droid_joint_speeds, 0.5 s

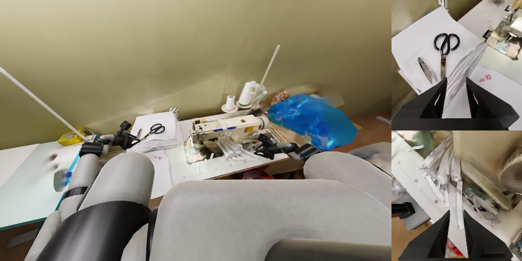R joints 22 65 9 -113 15 16 -52, 435 -311 60, 32 52 -79, 84 -53 -1, 28. L joints 21 47 35 -107 11 25 -67, 475 433 147, 58 -44 -68, -61 -79 -1, 39. Torso joints 693. Base. Camera 63 61 669, 68 2 -74, 0 -100 -2

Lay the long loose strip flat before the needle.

[-0.07, -0.03, -0.03, 0.13, -0.05, -0.12, -0.07, 0.68, 0.00, 0.00, 0.00, 0.00, 0.00, 0.00, 0.00, 0.56, 0.000, 0.000, 0.000, 0.000]
